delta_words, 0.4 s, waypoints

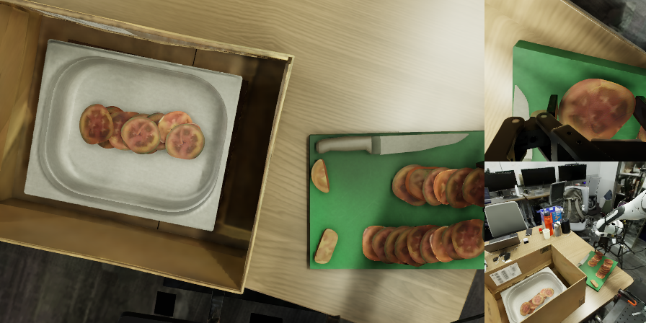R 347 1210 -188, -31 95 3, 21 10 -97, 74. Camera 1256, -6 99 -12, 100 6 0

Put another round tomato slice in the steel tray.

R left 8 up 14 near 9 tipnear 1 tipleft 1 open 1
